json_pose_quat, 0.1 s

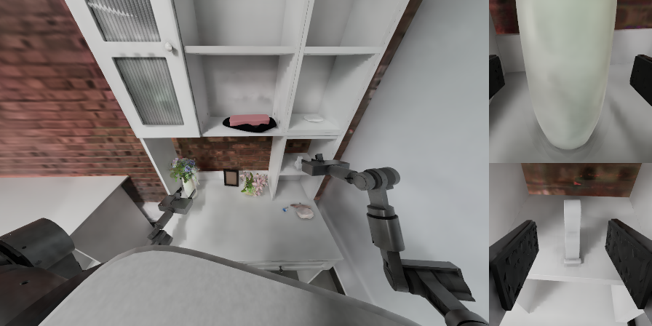R 713 -172 368, 85 32 -42, 35 -94 0, 47. L 567 542 99, 98 10 -14, 10 -100 0, 94. Base. Head 14 37. Camera 54 14 803, 77 20 -60, 25 -97 0
{"right": {"position": [0.713, -0.172, 0.368], "rotation": [0.096, -0.829, -0.151, -0.531], "gripper": 0.047}, "left": {"position": [0.567, 0.542, 0.099], "rotation": [0.031, -0.755, -0.037, -0.653], "gripper": 0.094}, "base": [0.000, 0.000, 0.000], "head": [0.250, 0.648]}

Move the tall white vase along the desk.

{"right": {"rotation": [0.096, -0.828, -0.152, -0.532]}, "left": {"position": [0.577, 0.542, 0.096], "rotation": [0.032, -0.756, -0.037, -0.653]}, "head": [0.247, 0.648]}
